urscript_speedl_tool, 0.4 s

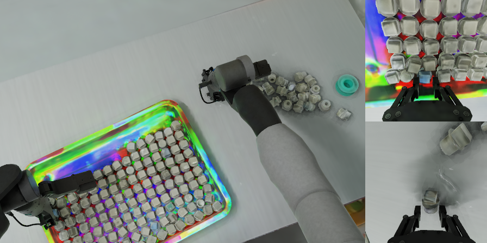R 70 1142 531, -16 94 30, 34 34 -88, 31. L -319 1117 180, 0 100 0, 41 0 -91, 23. Camera 1162, 0 94 35, 100 0 0

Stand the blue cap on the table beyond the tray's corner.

speedl(in_tool([0.000, 0.000, 0.005, 0.00, 0.00, 0.00]), a=5) # right
rq_move(145) # right
speedl(in_tool([0.000, 0.001, 0.015, 0.00, 0.00, 0.00]), a=5) # left
rq_move(172) # left
